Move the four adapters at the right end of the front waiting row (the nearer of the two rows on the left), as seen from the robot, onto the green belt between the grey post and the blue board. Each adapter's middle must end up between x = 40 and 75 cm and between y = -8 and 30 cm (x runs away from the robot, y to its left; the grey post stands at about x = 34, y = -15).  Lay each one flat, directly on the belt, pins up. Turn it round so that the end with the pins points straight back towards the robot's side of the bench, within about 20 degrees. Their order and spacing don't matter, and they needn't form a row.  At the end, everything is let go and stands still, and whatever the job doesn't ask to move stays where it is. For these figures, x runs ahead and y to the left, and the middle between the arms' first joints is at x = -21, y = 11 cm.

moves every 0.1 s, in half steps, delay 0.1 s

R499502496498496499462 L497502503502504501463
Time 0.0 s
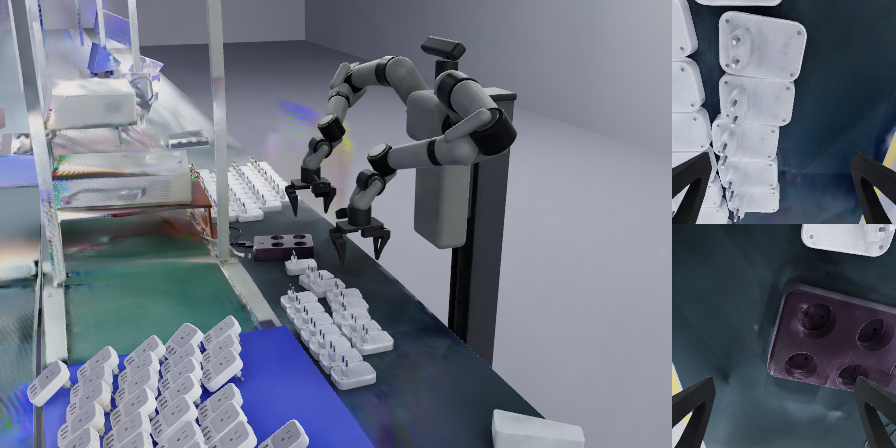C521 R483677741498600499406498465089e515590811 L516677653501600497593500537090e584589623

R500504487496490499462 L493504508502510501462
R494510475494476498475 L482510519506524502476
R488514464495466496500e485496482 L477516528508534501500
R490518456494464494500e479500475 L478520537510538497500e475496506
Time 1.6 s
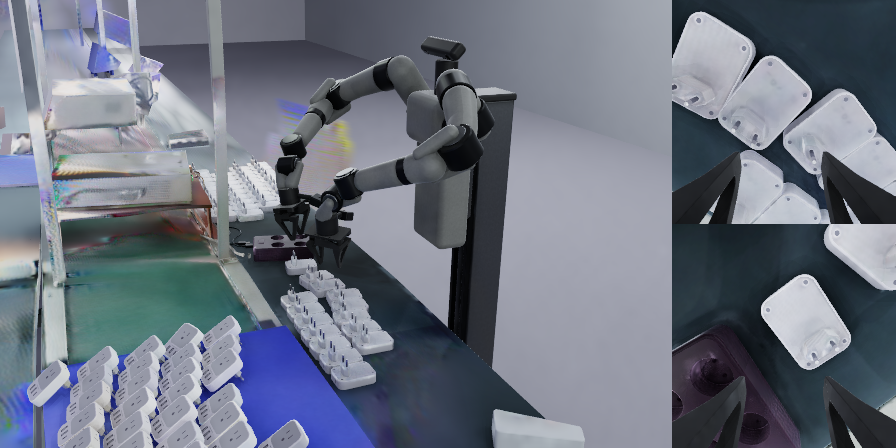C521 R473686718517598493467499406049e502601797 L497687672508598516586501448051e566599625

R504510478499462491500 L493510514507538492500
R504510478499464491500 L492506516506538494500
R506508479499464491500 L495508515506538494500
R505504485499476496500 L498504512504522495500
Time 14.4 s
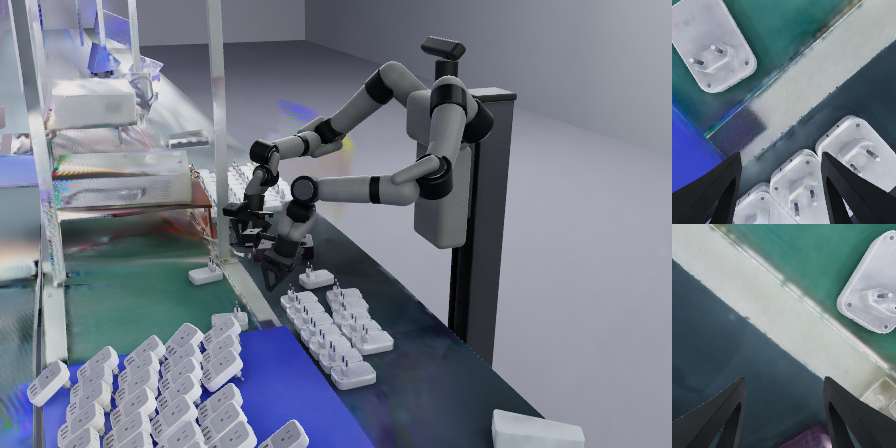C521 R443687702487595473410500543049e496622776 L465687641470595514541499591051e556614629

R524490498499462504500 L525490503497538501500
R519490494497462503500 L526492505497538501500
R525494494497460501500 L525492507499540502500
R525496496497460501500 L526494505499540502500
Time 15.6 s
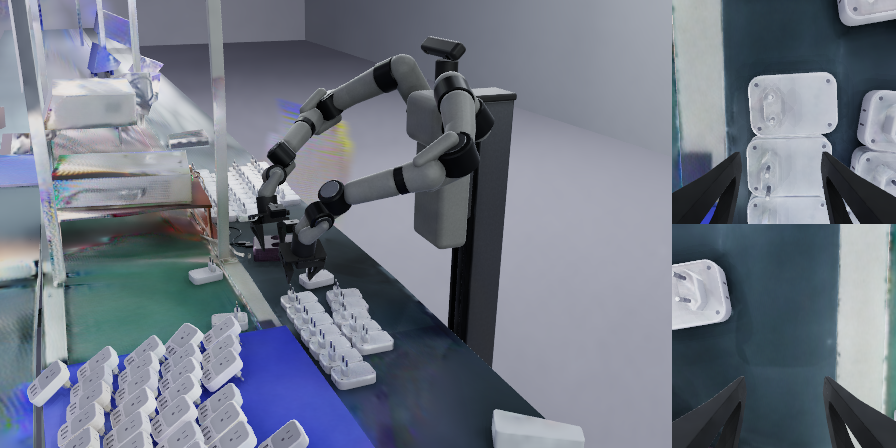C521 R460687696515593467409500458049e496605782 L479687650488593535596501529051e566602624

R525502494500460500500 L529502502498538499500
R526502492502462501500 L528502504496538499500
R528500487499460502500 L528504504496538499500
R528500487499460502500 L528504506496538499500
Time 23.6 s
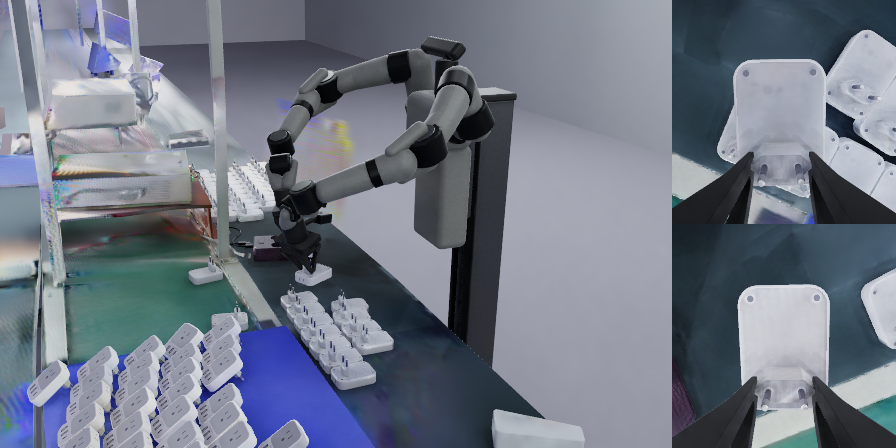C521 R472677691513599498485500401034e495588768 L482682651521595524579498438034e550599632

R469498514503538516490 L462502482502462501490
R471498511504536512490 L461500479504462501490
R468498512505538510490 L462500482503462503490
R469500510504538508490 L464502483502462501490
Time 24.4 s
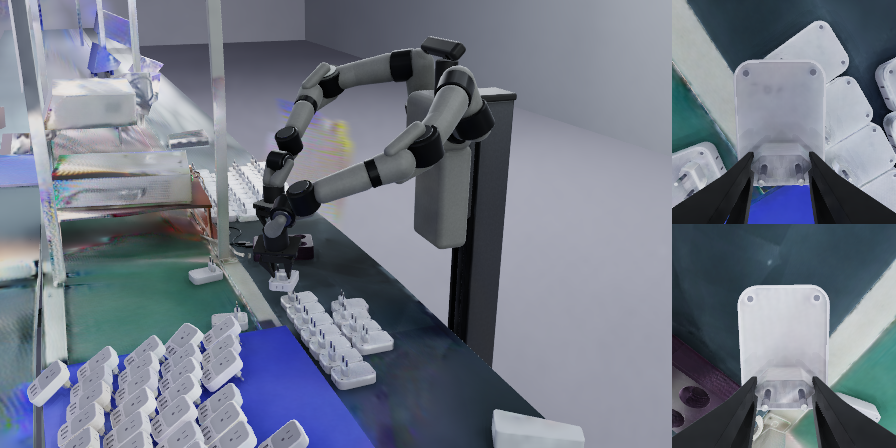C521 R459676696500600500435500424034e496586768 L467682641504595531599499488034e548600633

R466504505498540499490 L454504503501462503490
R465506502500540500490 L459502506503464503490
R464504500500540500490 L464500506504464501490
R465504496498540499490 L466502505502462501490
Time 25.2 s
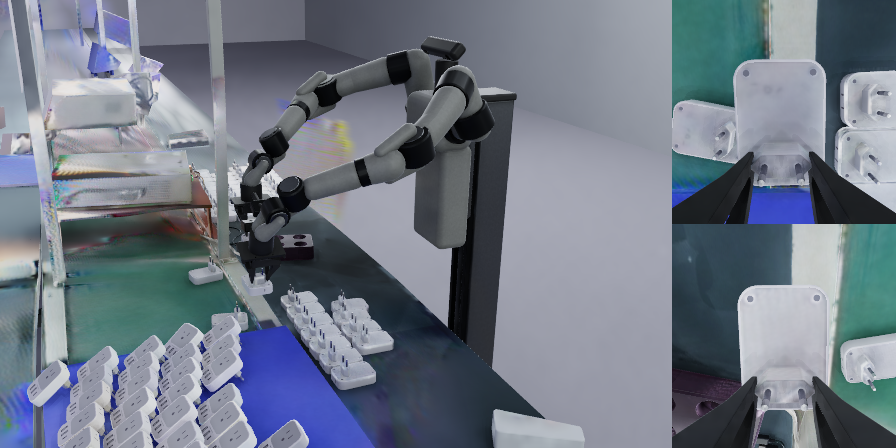C521 R444676696501600498404500472034e494592761 L454684640487595529591500542034e543601637

R465506491492538499490 L466506517503464503490
R465508491490538498490 L468508518503464503490
R463508491488538498490 L469512521506464502490
R464512487487538500490 L475516516504464501490
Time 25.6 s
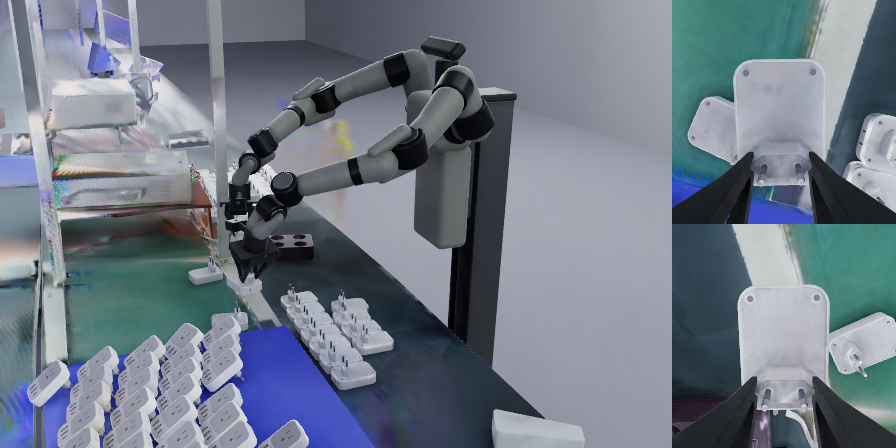C521 R436676695499600490400499499034e493596756 L447684642478594526577501564034e540603639

R464516487485538499490 L475518516504462501490
R467522486485538501490 L476518519503462503490
R466526488487538502490 L476520519503464503490
R473532486487536502490 L481524518504464501490
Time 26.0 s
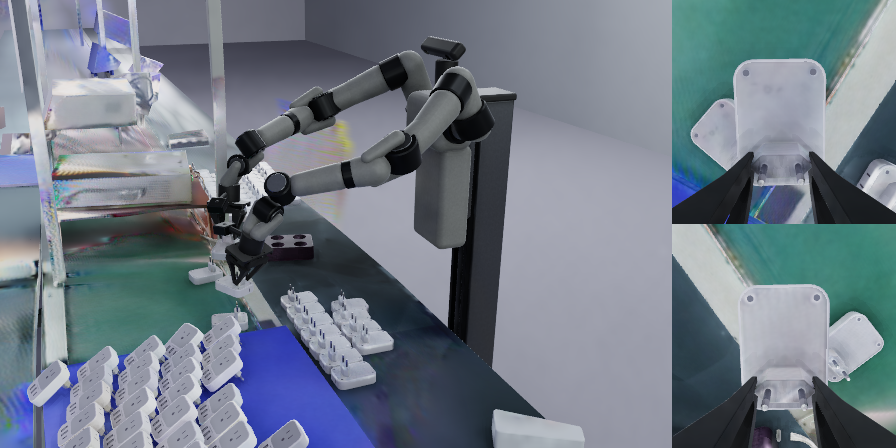C521 R427678692493598480403499526034e492603752 L442686644470593519557502582034e537607643

R478536484486536503490e501554485 L480526520504464501490
R484544486488536504490e503560491 L482528521504464501490
R488552491490536505490 L485528522504462501490e485546522
R496552488490536503490 L488530521502462501490e487550523
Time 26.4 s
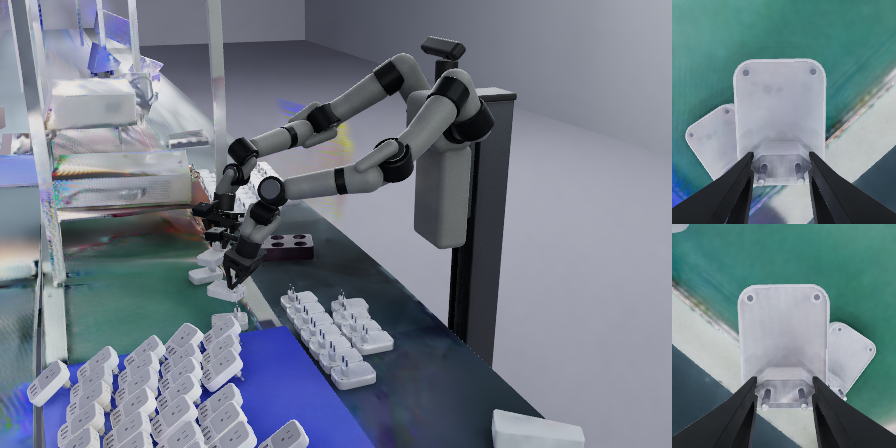C521 R422684690483595474414498550034e493612749 L439690645464593511532502595034e533613647

R500550489490538503490 L490534522502464501490
R507552488492538504490 L492534529504466501490
R510552489493536502490 L494534521504466499490
R512536490496522501490 L499526515503478499490
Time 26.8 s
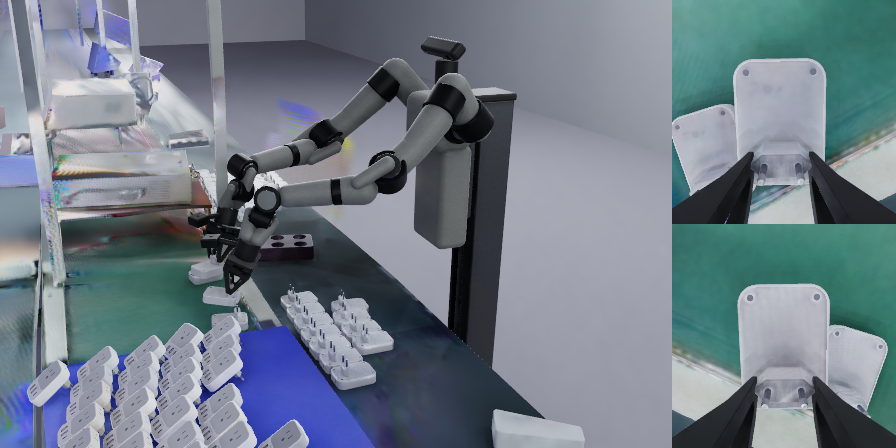C521 R421694688473593475431499572034e495623747 L436695647461592501507502600034e531621652

R510526491497518501490 L501522515503480499490
R503520492499522502490 L500520513502478501490
R502520490497522501490 L497520514502480501490
R506518489498514499490 L500518513503486499490
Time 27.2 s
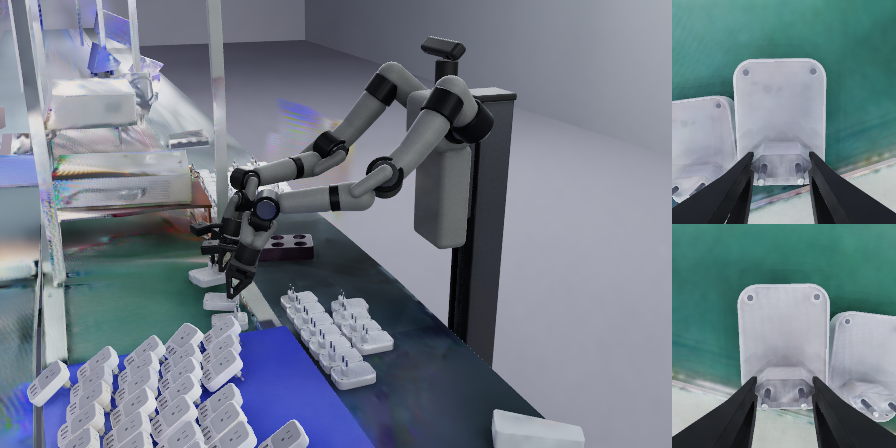C521 R422697687468592478441499581034e498629744 L436698648461592496493502600034e530624656

R504516495500510500490 L498516510503490499490
R502516501500510500490e515520482 L497512508502490501490
R503516499500510500490e515522482 L495512507499492502490e499518515
R508518496501508498490 L495512507499492502490
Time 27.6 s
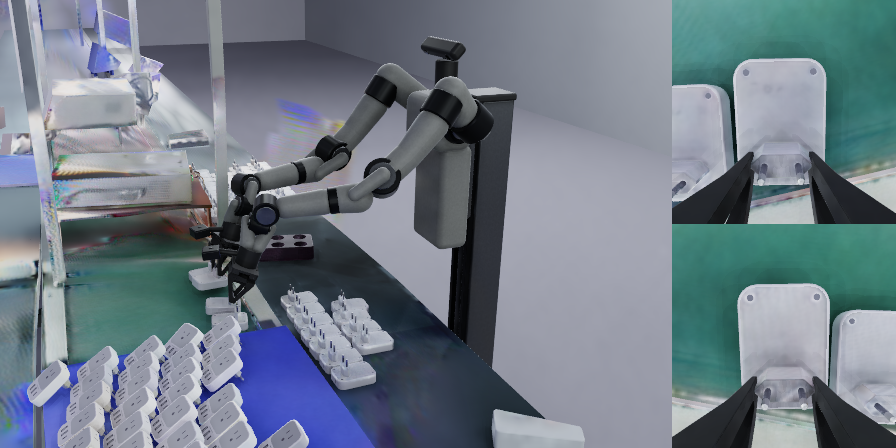C521 R422700687467592480448500585034e500631740 L436700649462592494486501599034e528626659

R506514494 L498516510
R501512498 L500514511
R497510501e508512495 L499508504
R497506501e508512496 L497504501
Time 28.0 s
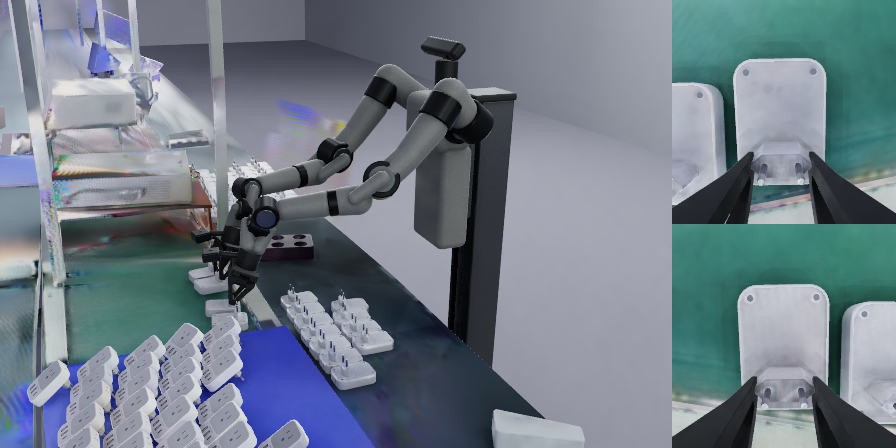C521 R422702686466592481449499586034e501632738 L436702650463592493485502599034e528627660

R504506499 L497504501
R506506500 L500504500
R506506500 L500504500
R506506502 L499504502
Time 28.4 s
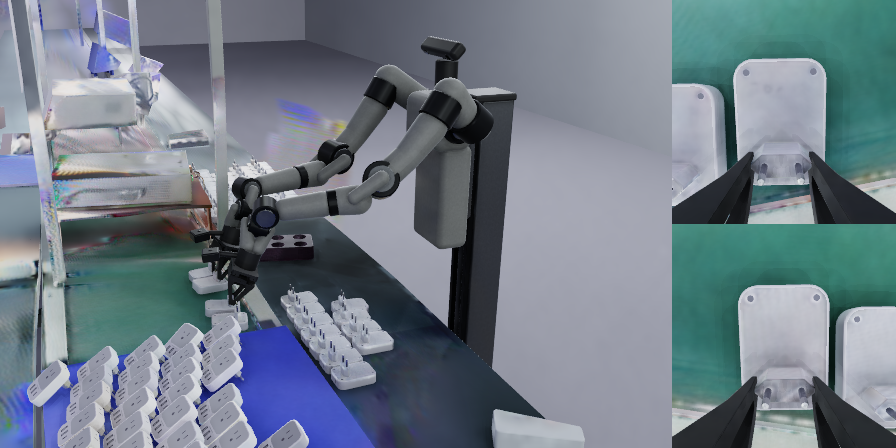C521 R422702686466592481449499586034e501633738 L436702650463593492484502599034e528627660

R504506501 L499504504
R504506501 L502504501
hold
L502504501
L501504503
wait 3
R502502501500500500517 L502502501502500501518
R502502501500500500517 L502502501502500501518
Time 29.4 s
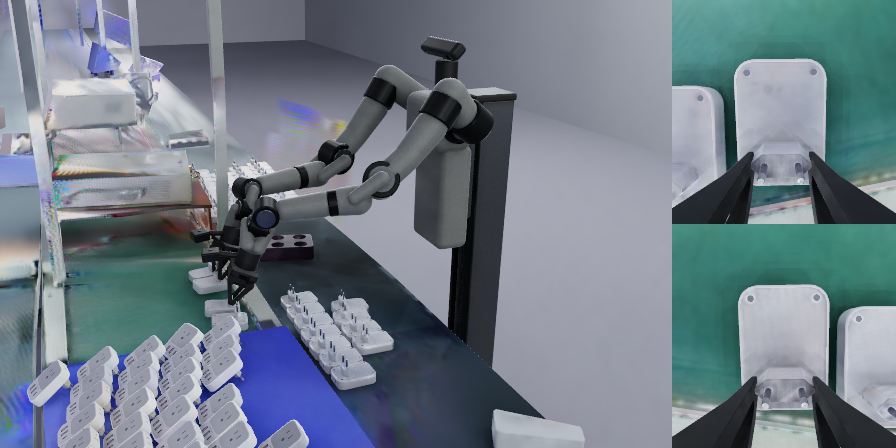C521 R422702686466592481449499586034e501633738 L436702650462592493484501599034e528628660

R506488502499496497516 L507488505501502498517
R505466504501494498500 L508468501499506496500
R504446506503486499500e501514520 L511448500498516495500
R508438507503476499500e495506530 L513438498497524497500
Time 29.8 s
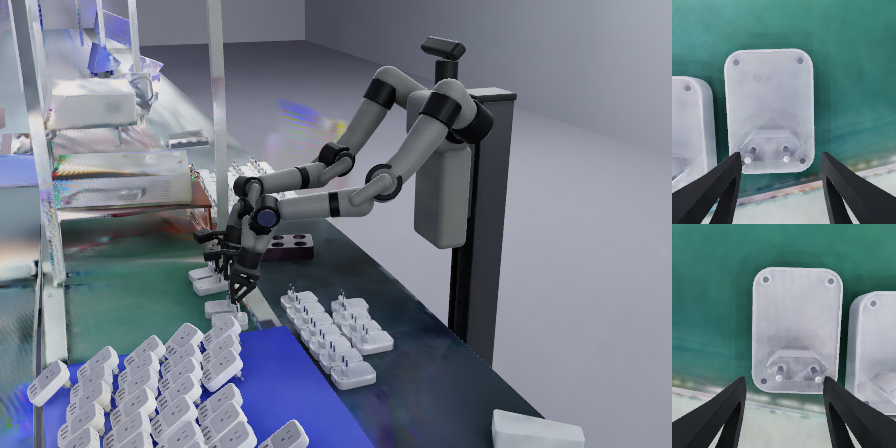C521 R426699686471594480444500583049e501635741 L438700652464593496489500599051e530628657

R507442505499472502513 L511440498498528499513e523492461
R504452512501472503513 L514448497498530499513e520484463
R496470518501486503508 L511472493498518499508
R488478510 L505488491
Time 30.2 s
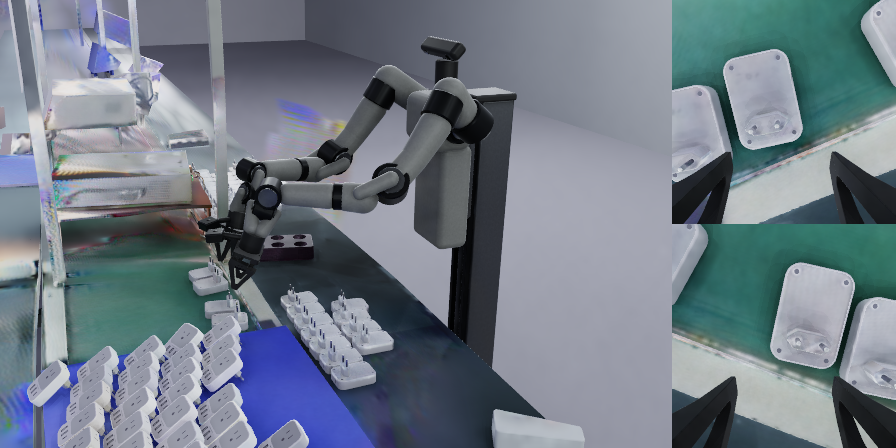C521 R429692688476594476431500572061e500635746 L440691653464593502507500600063e533627652

R490486503 L499492496
R494488500 L500492500
R494488498 L500492500
R494488498 L501494498
R494490498 L499494497
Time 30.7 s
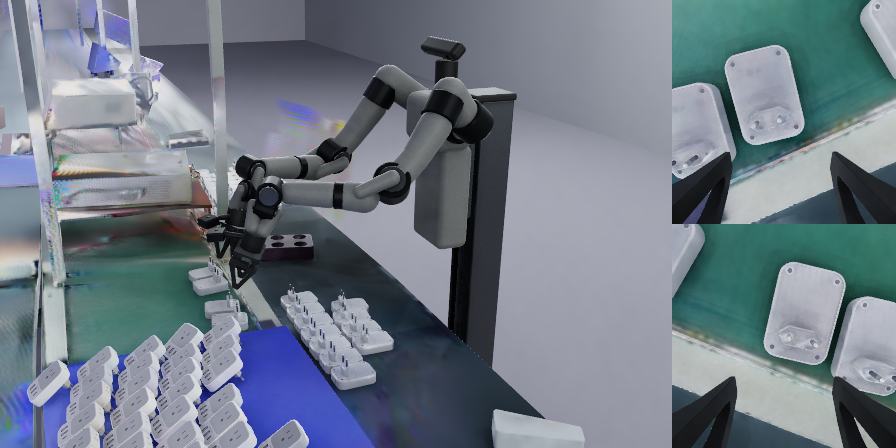C521 R428691688475594476431501572061e500634748 L440691652464593502507500600063e534626651

R494492500 L498494499
R496496501
hold
hold
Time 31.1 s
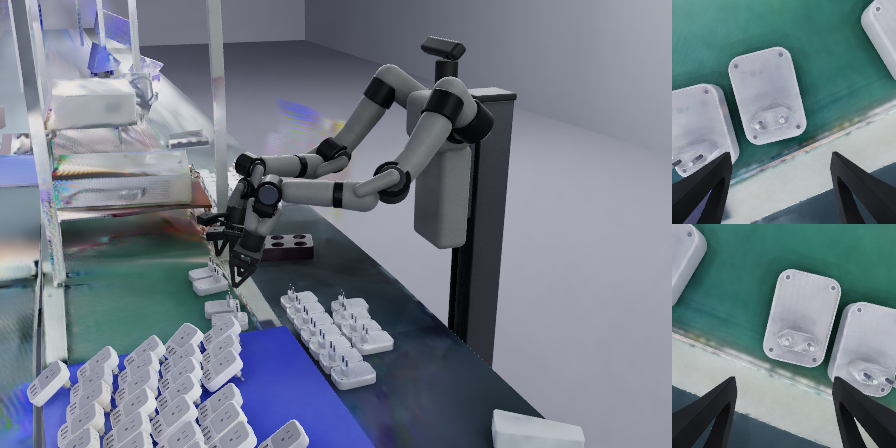C521 R427690688475594476431500572061e499634748 L440690652464593502507501600063e534626651

hold
hold
hold
hold
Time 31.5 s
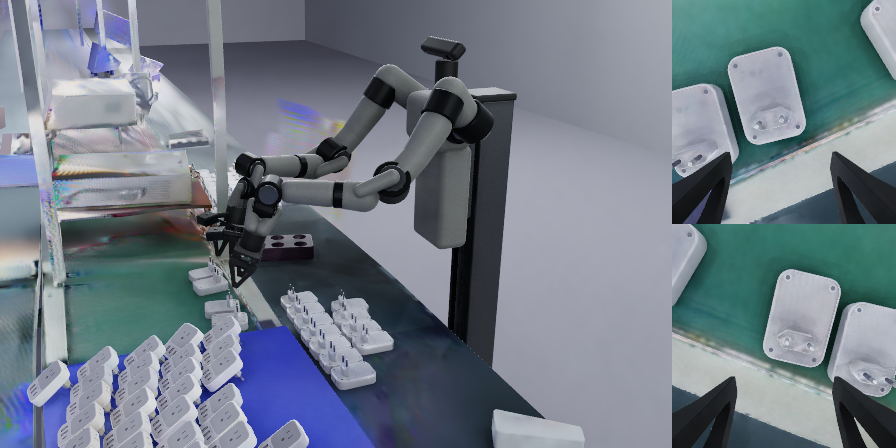C521 R427690688474594476431500572061e499634748 L440690652464593502507501600063e534626651

hold
hold
hold
hold
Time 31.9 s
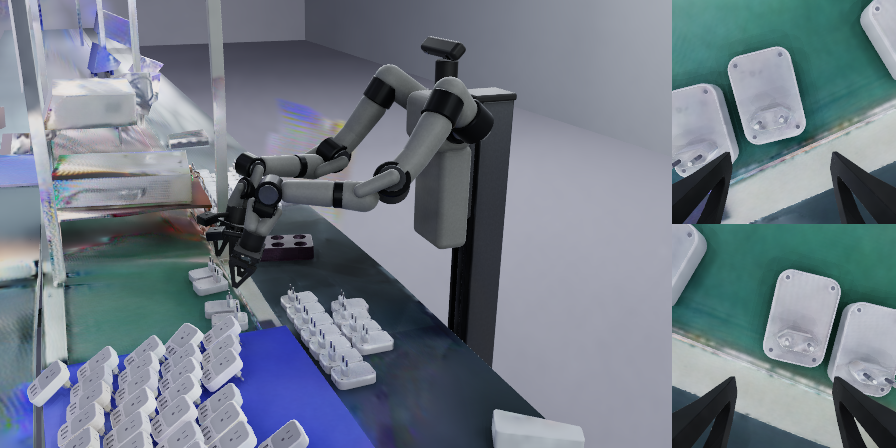C521 R427690688474594476431500572061e499634748 L440690652464593502507501600063e534626651

hold
hold
hold
hold
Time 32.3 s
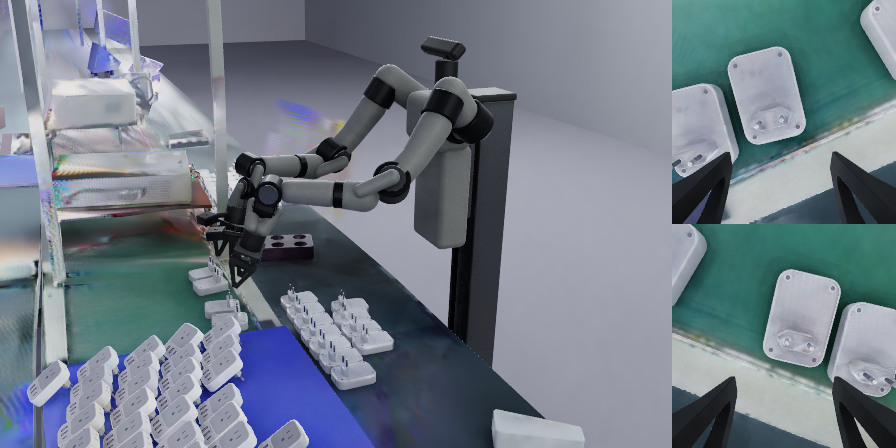C521 R427690688474594476431500572061e499634748 L440690652464593502507501600063e534626651

done
